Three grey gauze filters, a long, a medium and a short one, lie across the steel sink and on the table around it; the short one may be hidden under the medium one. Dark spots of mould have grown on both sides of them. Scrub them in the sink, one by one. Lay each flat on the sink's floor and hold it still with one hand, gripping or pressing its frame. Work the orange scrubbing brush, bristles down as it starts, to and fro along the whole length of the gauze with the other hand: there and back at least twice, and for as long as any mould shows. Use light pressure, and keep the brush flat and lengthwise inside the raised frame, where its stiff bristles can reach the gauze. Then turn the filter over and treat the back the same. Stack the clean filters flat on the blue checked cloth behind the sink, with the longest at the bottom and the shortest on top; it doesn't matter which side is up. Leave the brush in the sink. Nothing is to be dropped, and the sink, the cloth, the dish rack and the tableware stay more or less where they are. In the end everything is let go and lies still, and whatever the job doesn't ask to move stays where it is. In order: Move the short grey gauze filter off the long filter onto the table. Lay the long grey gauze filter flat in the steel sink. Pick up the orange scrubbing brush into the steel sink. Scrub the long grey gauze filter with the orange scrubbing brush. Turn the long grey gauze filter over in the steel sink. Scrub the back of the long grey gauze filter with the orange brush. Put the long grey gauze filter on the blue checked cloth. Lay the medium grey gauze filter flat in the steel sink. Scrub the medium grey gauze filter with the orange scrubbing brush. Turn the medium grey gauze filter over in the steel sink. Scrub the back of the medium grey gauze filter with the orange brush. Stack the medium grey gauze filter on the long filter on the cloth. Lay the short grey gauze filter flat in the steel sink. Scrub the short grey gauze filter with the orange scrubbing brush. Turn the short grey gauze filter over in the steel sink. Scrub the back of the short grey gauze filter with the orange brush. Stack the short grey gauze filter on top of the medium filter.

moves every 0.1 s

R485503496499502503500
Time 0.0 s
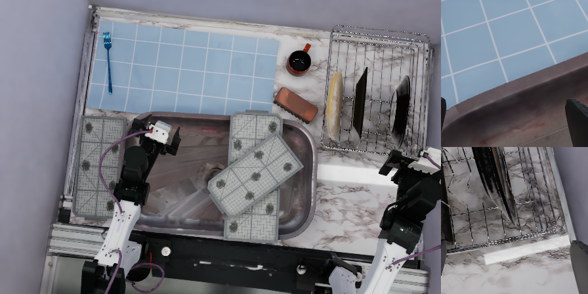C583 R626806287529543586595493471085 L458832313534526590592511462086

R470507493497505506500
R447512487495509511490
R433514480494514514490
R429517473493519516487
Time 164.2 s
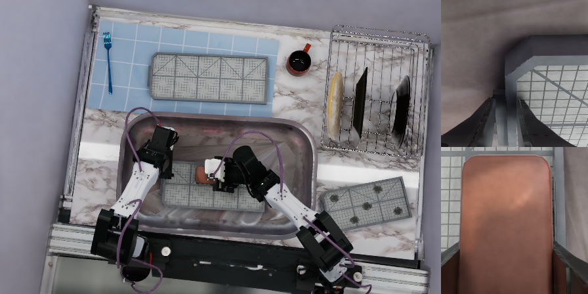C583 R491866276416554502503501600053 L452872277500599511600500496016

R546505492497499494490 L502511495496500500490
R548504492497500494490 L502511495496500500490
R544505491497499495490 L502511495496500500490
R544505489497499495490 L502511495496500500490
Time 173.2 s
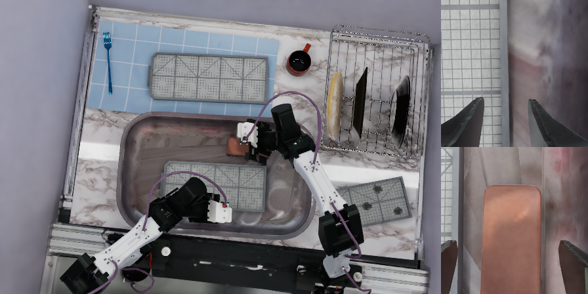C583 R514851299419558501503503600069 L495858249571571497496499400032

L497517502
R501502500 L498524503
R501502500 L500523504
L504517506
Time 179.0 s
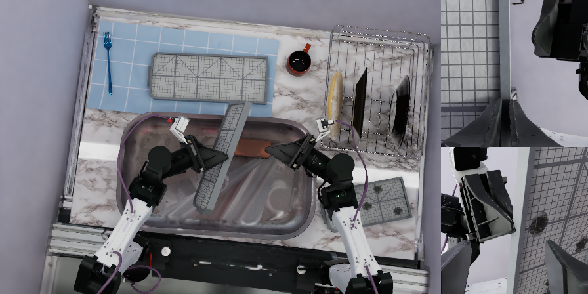C583 R530806292418506558513599509050 L503813287585518549528405486007

R483472509495519514495 L507448525487474468493
R486472510496518513495 L505450523489476470493
R490472509497517512500 L502454517495483476493
R493472508499516511500 L500459510500489482493
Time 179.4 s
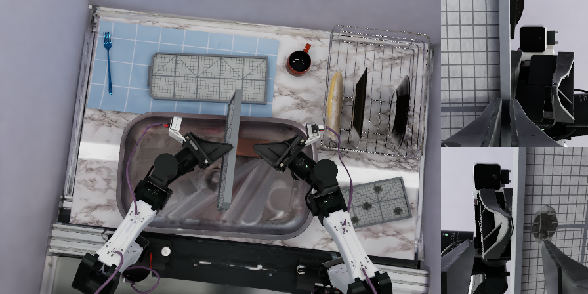C583 R523806293425507566506600496046 L504809293575513564512401506007

R499473507502513509500 L500464505504494486493
R503474505504510506500 L501466501507498489493
R506475504506507505500 L503466498508500490493
R506476502507506504500 L503466496509501491493
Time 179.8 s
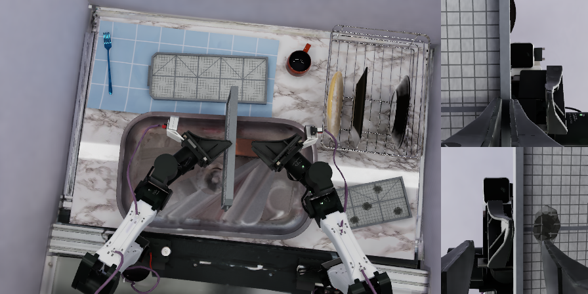C583 R522805294430507571502600491046 L504807295573512568508401509007

R505476500508504503500 L503468496509501492493
R504476500508504503500 L502472497508501493493
R503478499508503502500 L501476498507501495493
R502483500506502502500 L500481498506500496493
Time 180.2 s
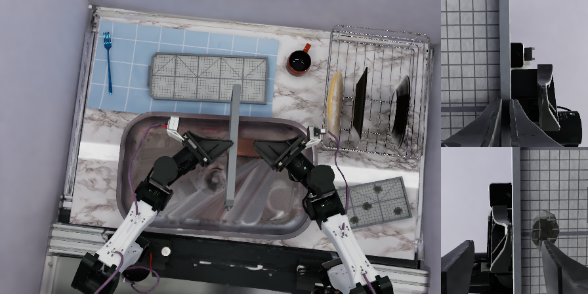C583 R523801294432503573500600496046 L505803294574505568503400505007

R500491500504501501500 L500486498504500498493
R499497501 L500490499
L500496501
hold
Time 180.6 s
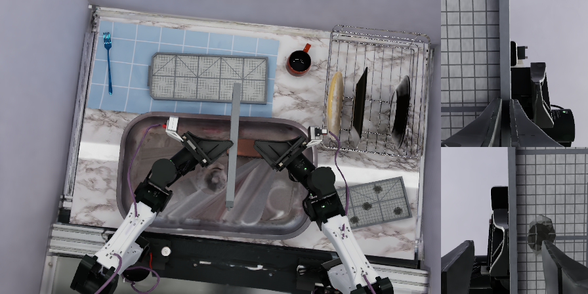C583 R523799295433500574499600499046 L505800294574501568501400501007

hold
R499502500 L500503501
R500502500 L500503501
L500503501
L500503501
L500503501
L500504501
L500504501
L500504501
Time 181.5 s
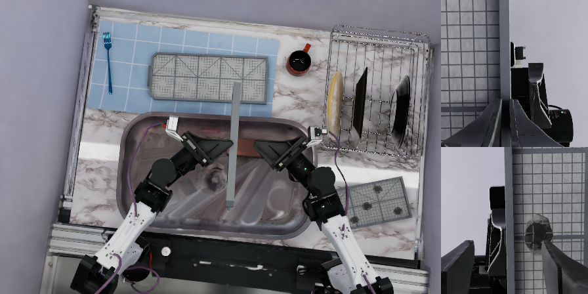C583 R523799294433500574499600499046 L505799294574501568500400501007

L500504501
L500503501
L500502501
L500502501
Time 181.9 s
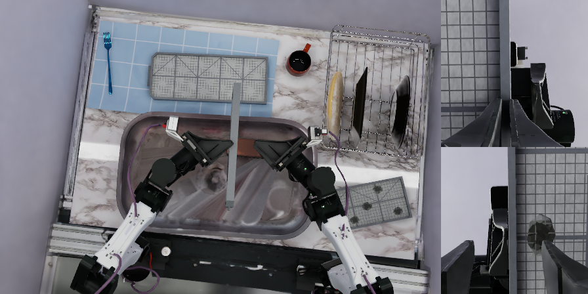C583 R523799294433500574499600499046 L505800294574502568501400502007

hold
hold
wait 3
R494501500
R487500498
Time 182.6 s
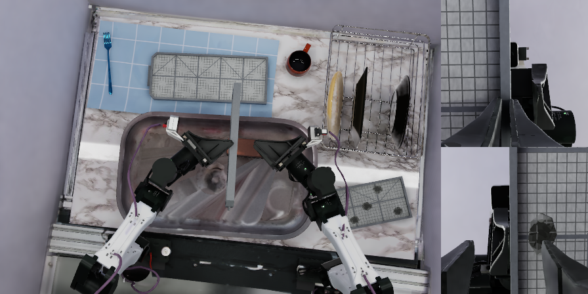C583 R523799294432500574499600499046 L505800294574502568501400502007

R479498499
R475495501
R483494504
R488491506
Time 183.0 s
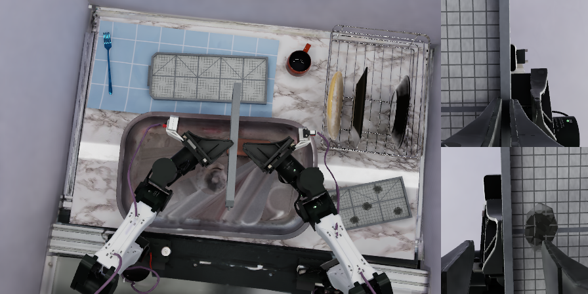C583 R516800293431502572500600497046 L505800294574502568501400502007

R490492506501503501500
R488493506
R487496505
R491495505
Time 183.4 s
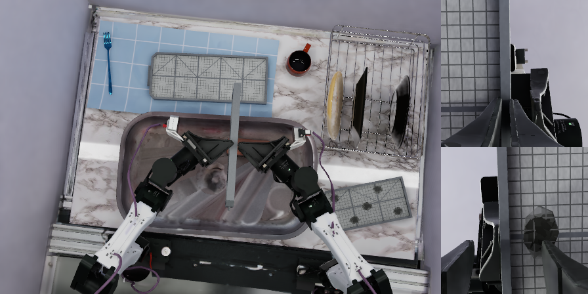C583 R512801293431503572500600496046 L505800294574502568501400502007

R493494505
R493492504503502502500
R492491504503501502500
R491491504504501502500
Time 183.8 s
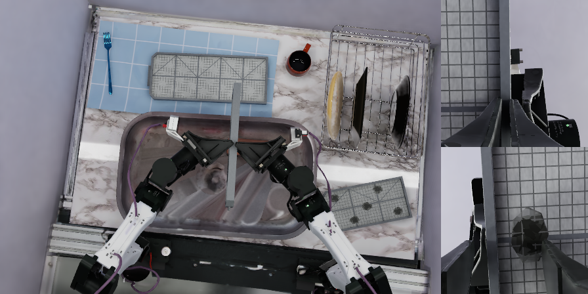C583 R511802293431505573501600495046 L505800294574502568501400502007

R491490504504501502500
R491488503504501503500
R493486502505501503500
R494484502505500503500
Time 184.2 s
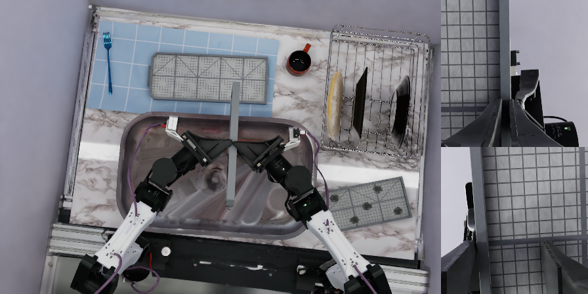C583 R510804294433506574502600494046 L505800294573502568501400502007

R494484501505500503500
R494484501505499503500
R494484501505500503500
R495484501505499503500
